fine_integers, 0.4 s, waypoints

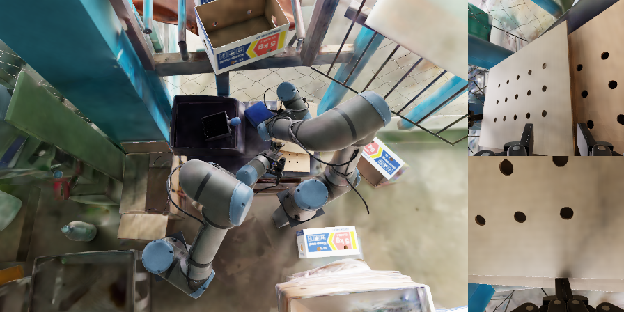R 467 -483 630, 20 -36 -91, 61 78 -18, 0. L 256 -318 652, 31 -73 -61, -60 34 -72, 44. Camera -101 50 2031, 28 -11 -95, -36 -93 0
46748,-48320,62987,8641,26650,-4152,0,25601,-31810,65183,11428,-25618,13876,4434

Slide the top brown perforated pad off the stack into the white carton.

46879,-48413,62633,8639,26665,-4166,10,25600,-31804,65182,11438,-25612,13866,4469
